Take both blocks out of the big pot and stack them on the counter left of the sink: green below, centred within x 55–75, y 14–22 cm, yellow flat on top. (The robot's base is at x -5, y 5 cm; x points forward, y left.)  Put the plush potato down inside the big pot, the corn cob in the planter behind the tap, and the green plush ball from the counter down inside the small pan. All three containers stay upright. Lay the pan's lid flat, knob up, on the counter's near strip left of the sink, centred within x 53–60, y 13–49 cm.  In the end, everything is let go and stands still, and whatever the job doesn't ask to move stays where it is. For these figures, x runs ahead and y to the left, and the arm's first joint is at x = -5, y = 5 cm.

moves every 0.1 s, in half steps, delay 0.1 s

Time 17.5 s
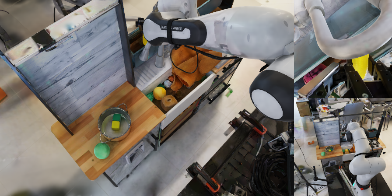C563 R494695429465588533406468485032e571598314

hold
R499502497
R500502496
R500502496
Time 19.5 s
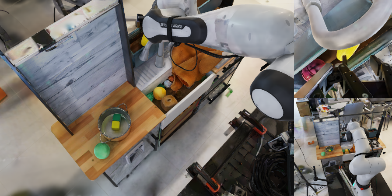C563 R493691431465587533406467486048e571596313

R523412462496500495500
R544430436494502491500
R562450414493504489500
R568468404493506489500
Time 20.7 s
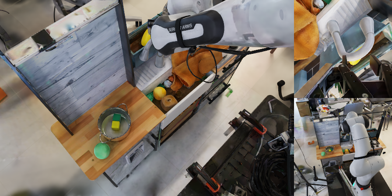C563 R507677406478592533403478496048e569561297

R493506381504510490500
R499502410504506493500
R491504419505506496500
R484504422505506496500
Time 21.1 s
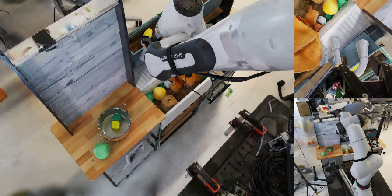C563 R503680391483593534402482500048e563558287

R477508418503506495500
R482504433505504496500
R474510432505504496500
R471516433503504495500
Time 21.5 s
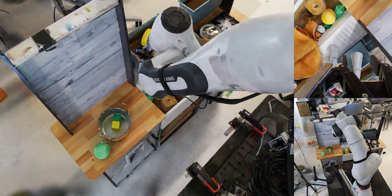C563 R498681381486593534401485503048e559557280

R464522429503506495500
R474522442503504495500
R471526440501504494500
R469528439502504492500
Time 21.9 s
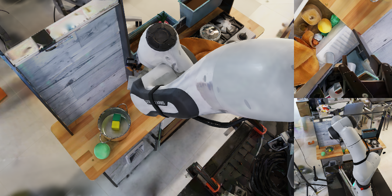C563 R492683371489593536401486505048e555559272

R461530434502506492500
R469522448501504494500
R461526448501504494500
R459530449502504492500
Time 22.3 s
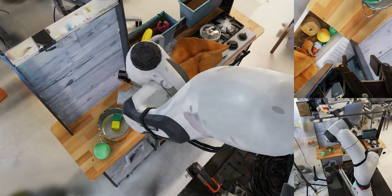C563 R486687362492593536401488508048e550561265

R452534445502506492500
R461528457502504492500
R457534455502504492500
R454540456504506490500
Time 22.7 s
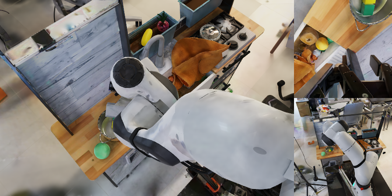C563 R480691353496593536401491511048e547566260

R449544450504508490500
R457536462504506493500
R456544464505506491500
R455552466504506490500
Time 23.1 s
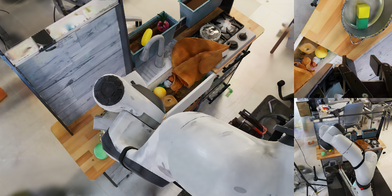C563 R473696346500593536401495515048e543572255

R451556465504506490500
R457548474504504493500
R463548480504504493500
R471548487503502495500
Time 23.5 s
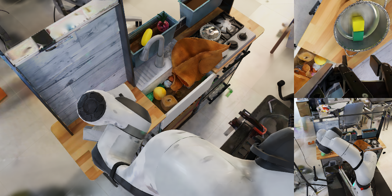C563 R467702340504593537402498518048e541579252

R474544489503502495500
R478538494
R486534501
R491530506
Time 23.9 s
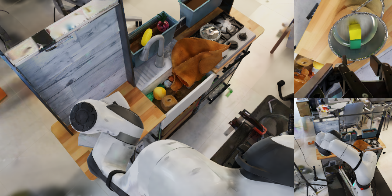C563 R464708338507592538402500519048e539587252

R496526510
R498524511
R499524509
R499524506
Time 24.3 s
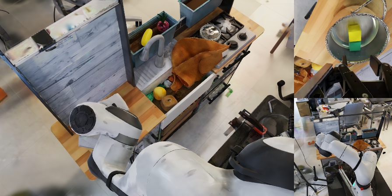C563 R463711339508592539402500519048e538590252

R498522503
R497518501
R497514498
R497510498
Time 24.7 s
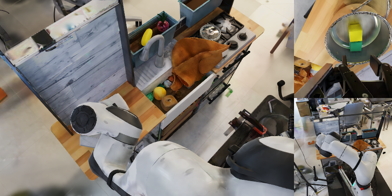C563 R463713340508592539402500519048e538592253

R498510496
R498508496
R498508496
R499504497
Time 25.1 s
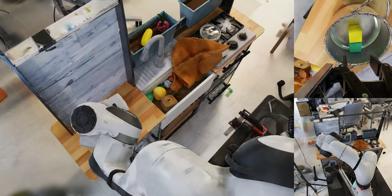C563 R463714340508592539402500519048e538593254

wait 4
R499504502
R500510504500496500500
R499516506500494500500
R499520509500490500500
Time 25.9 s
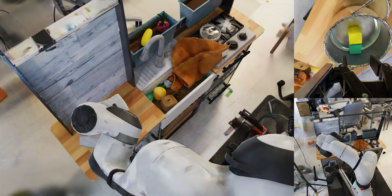C563 R463715340508592538402500520048e538593254

R497520512500490500500
R496520514502488501500
R493516515502490501500
R492516514503490502500
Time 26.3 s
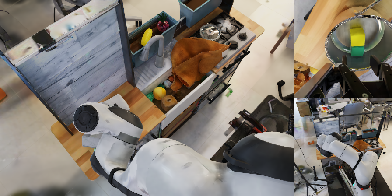C563 R464717340508592537402502517048e538594255

R492518514503492502500
R492520514502494504500
R492520514502494504500
R492520516502494504500
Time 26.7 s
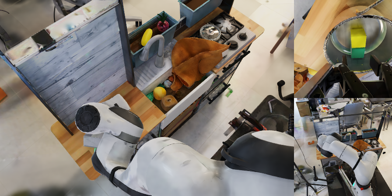C563 R464720341508593537401502516048e538597257

R492520516503494502500
R492520516503494502500
R491520515503494502500
R492520514503494502500
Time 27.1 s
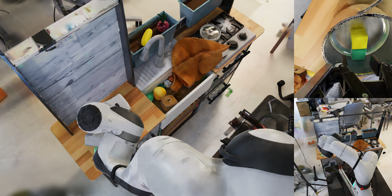C563 R464723343508593537401502516048e538599258

R491514511503496502500
R492510509502496504500
R490504508
R491502506
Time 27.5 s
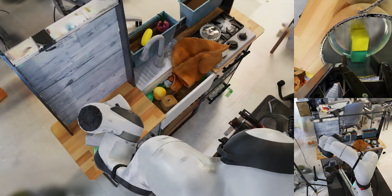C563 R464725344507592537401502515048e538601259

R491500506
R494502506
R495502504
R498502503
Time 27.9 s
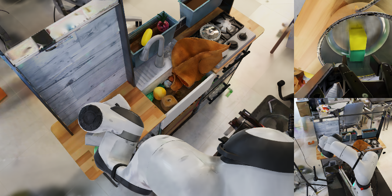C563 R463725344506592538401501515048e538601259

R501506506
R501510506
R503514507
R501516506
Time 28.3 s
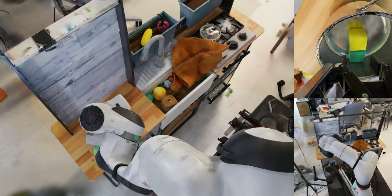C563 R463726345505592538401500514048e538602260

R500516507
R500516507
R499514506
R498514508
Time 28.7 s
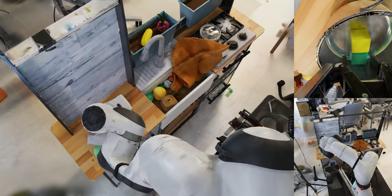C563 R464728346505592538401500514048e538604261

R497510505
R498506503
R496502502
hold
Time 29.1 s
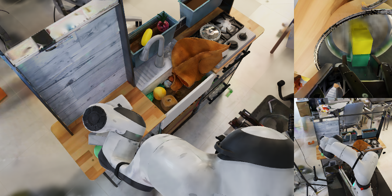C563 R464730346505592538401500514048e538605262

hold
hold
hold
hold
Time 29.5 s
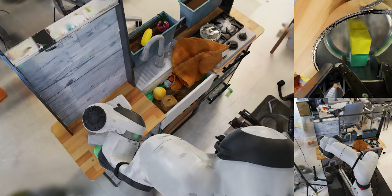C563 R463730346505592538401500513048e539606262

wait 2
R503500499501500498460
R503500499501500498460
R503500499501500498460
R503500499501500498465
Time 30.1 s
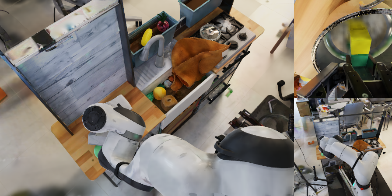C563 R463730347505592539401500513032e539606262

R501500498501500498471
R501500498500500500471
R501500498500502500471
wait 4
R501480498
R501462498
R502434497
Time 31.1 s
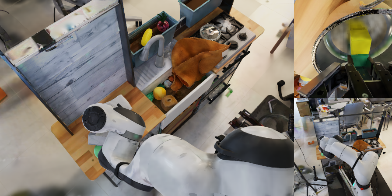C563 R463730347505592539401500513029e539605262

R502410492
R510378487
R519358481
R532376489496508495490
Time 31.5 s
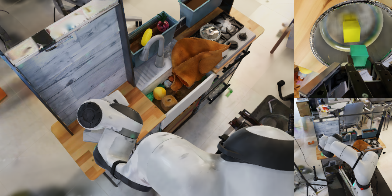C563 R460720348504591540401498514029e538600260

R546404498493514496490
R564444523491524495490
R577472547493532496490
R573488554494534499490
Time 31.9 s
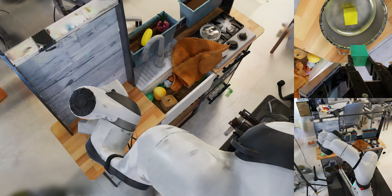C563 R464706350508592539402500521029e539590259

R568502561496538500490
R563512562496544502490
R544512550496536502490
R530536547499536502490
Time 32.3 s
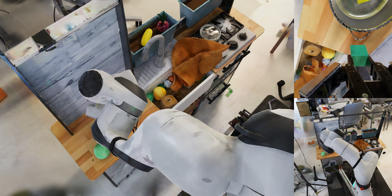C563 R475707359516592535408501539029e540591264

R522558541501538503490
R516566535502536501490
R508574529503526502490
R501572522502516501490
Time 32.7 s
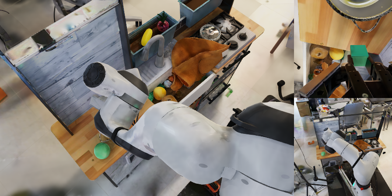C563 R480713364523592532417502555029e540597269

R493564515501510503490
R491554511501508503490
R489544510500506504490
R490530508498506503490
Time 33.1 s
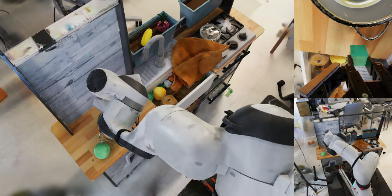C563 R481723366525591532420501559029e541606273

R490522505498504503490
R491518504
R492518502
R492520502e511514523
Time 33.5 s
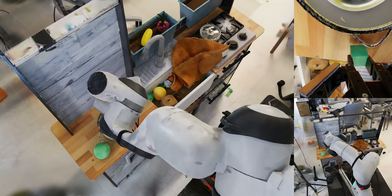C563 R481727367525591532420501560029e542610274

R493518500e509510524
R493516503
R494512506
R494506506
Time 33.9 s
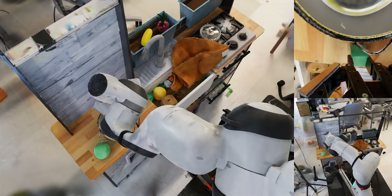C563 R481730366525592531421501561029e543612276

R495504504
R493502503
R493500503
R495500504
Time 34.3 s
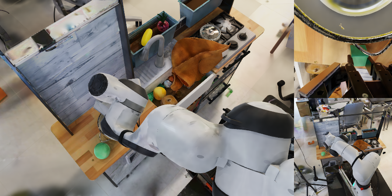C563 R481730367525592531421501561029e543613277

R496500502
hold
hold
hold
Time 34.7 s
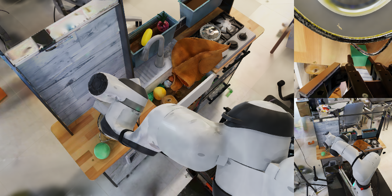C563 R480730367524592531421500561029e544613277

hold
hold
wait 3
R502500501500500500524
R502500501500500500524
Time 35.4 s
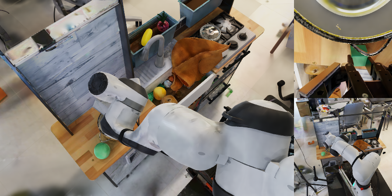C563 R480730367524592531421500561029e544613278

R502498501500500500524
R502498501500500500517
R502498501500500500507
hold
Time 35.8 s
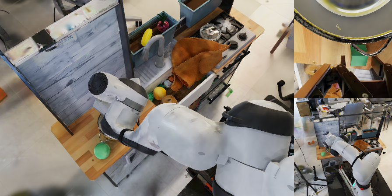C563 R480730367524592531421500561053e544613278

R502476501
R502456501
R497432493497498501500e490428489
R496414483496494500500e488406481
R488418458486482503500
